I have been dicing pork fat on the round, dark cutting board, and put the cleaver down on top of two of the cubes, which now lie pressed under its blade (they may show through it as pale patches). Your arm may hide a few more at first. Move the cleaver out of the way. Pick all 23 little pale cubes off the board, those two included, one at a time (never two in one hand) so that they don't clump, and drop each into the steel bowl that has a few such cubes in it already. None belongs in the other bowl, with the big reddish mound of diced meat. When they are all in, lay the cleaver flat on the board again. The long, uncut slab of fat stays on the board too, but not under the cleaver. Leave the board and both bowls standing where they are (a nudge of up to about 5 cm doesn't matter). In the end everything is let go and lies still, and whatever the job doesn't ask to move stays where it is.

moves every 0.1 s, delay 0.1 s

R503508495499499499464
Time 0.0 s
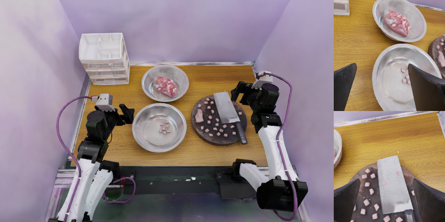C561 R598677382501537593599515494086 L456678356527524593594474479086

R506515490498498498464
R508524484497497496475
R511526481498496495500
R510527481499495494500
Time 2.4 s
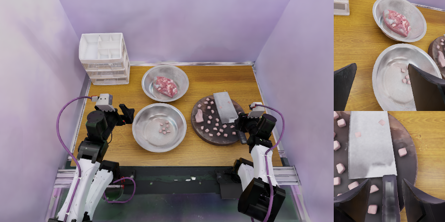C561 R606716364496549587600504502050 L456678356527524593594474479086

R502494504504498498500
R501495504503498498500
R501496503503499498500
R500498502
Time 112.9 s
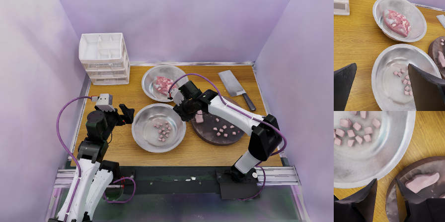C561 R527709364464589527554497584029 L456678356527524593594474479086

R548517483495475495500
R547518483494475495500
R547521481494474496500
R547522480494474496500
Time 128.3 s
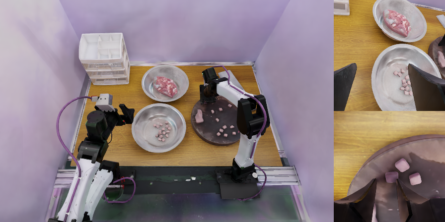C561 R564731399498593536600502502032 L456678356527524593594474479086

R506501506502501497500
R505501505502501497500
R504501503
R502501501
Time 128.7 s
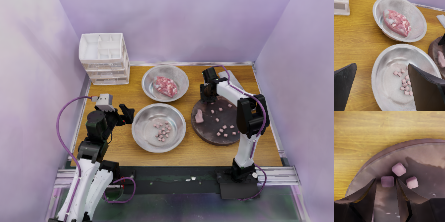C561 R565731400500592538600499501032 L456678356527524593594474479086

hold
hold
hold
R500501499499500500468
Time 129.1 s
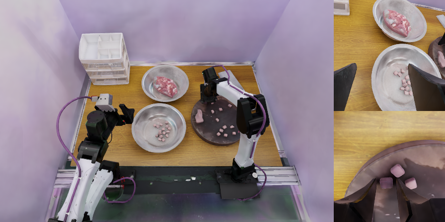C561 R565731401501592539600499501032 L456678356527524593594474479086

R500501499499500500468
R499501498499500501480
R498501498499500501488
R498501498499500501488
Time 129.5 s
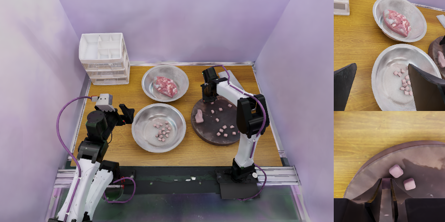C561 R566731401502592539600498501013 L456678356527524593594474479086

R498501498499500501488
R496493497499498501490
R494485496499496501490
R485473491500495501490
R476462486500493501490
R467455484502493502490
R460449483504492502490
R458449481505493503490
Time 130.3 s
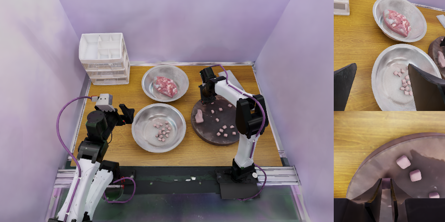C561 R561729397501594535600496506013 L456678356527524593594474479086

R460450481506495503490
R461455481506496503490
R462459480506497503490
R461462480506497503490
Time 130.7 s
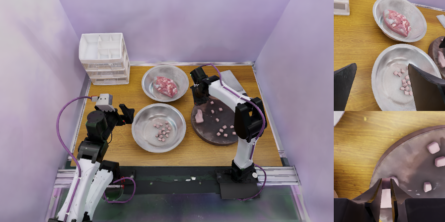C561 R549722391497594535599497514013 L456678356527524593594474479086

R461463480507498503490
R461464480507498503490
R461465480508498503490
R461467480507498503490
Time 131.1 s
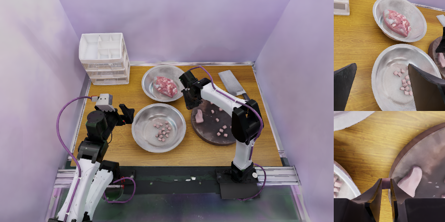C561 R537720384496594535598497520013 L456678356527524593594474479086

R461470481507498504490
R460474481507498504490
R461480481506498504490
R461487481506498503490
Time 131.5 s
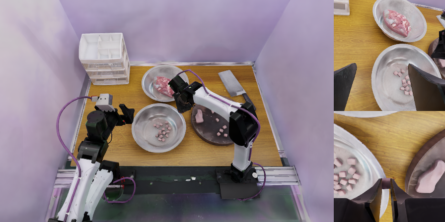C561 R526717377493593537597497526013 L456678356527524593594474479086

R461492482505498503490
R462501484505498502490
R462506486505498503490
R471499494506500504490
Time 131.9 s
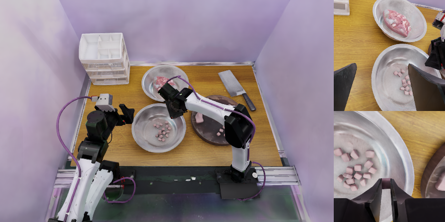C561 R516720370492593536595496531013 L456678356527524593594474479086

R474501497506500505490
R478502499506500505490
R478506498506499504490
R483506496504499503490
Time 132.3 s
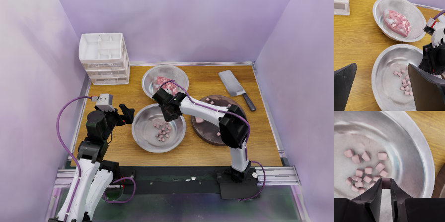C561 R509723368489592538594497533013 L456678356527524593594474479086

R487508495503499502490
R491506497503500502490
R492506498504500502490
R492506497503500502490
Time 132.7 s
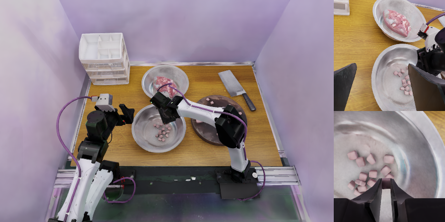C561 R507727367488592538594497535013 L456678356527524593594474479086

R491505497503499502490
R491503498503499502490
R491503498503499502490
R492502497503499502490
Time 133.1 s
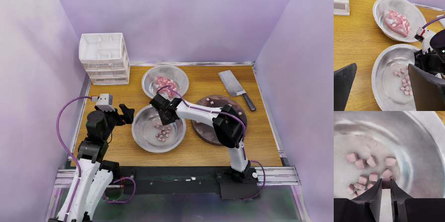C561 R506730367488592538594497535013 L456678356527524593594474479086

R493500497503499502490
R494498497503499502490
R494496498503499502490
R494495498503500502490
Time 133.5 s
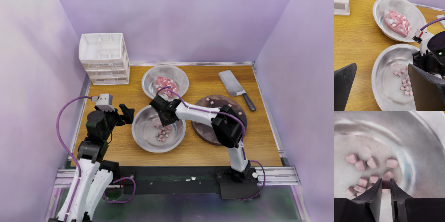C561 R506732367488591539593498536013 L456678356527524593594474479086

R494494497503500502490
R495494497503500501490
R496495497
R497494500
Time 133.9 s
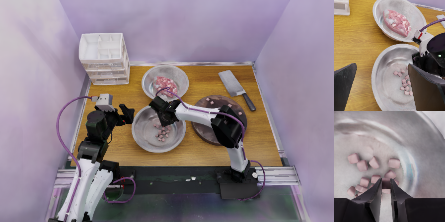C561 R505732366487591539593497537013 L456678356527524593594474479086

R499494502
R500494502
R500495502
R500495501
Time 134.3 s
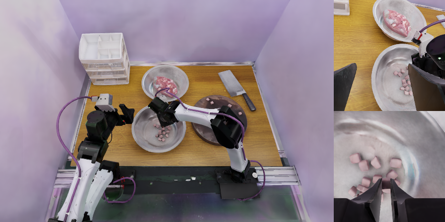C561 R504732366487591541593497536013 L456678356527524593594474479086

R500495501
R500495501
R500495501
R500495501
R500497500
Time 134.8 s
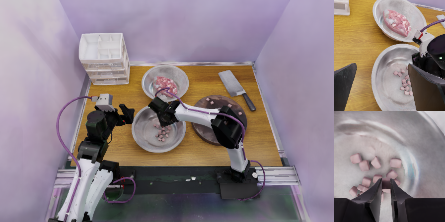C561 R504732366487590541593497536013 L456678356527524593594474479086

hold
hold
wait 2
R500501500499500500520
R500501500499500500520
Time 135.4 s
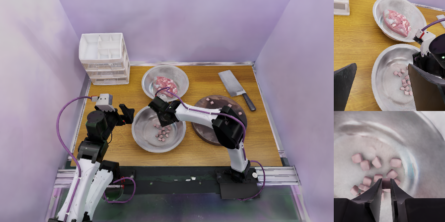C561 R504731366486590541593498536013 L456678356527524593594474479086

R500501500499499500518
hold
hold
R499501498
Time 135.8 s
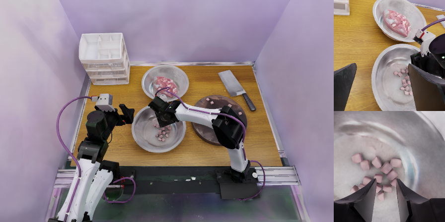C561 R504731366486590541593498536032 L456678356527524593594474479086

R499501498
R503489500499500500500
R506477501
R516465504499501500500
R522453508500502501500
